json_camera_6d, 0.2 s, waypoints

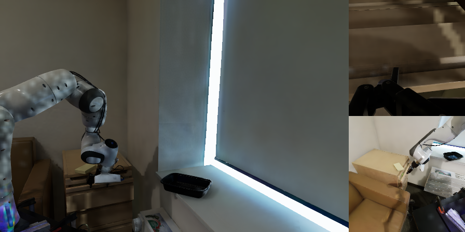R -442 414 1407, -34 79 50, -88 -9 -46, 89. Camera 530, 2 -99 -13
{"arm": {"position": [-0.442, 0.414, 1.407], "rotation": [0.322, 0.601, -0.732, -0.883, -0.089, -0.461], "gripper": 0.089}}

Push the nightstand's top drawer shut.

{"arm": {"position": [-0.445, 0.420, 1.434], "rotation": [0.305, 0.621, -0.723, -0.896, -0.072, -0.439], "gripper": 0.089}}
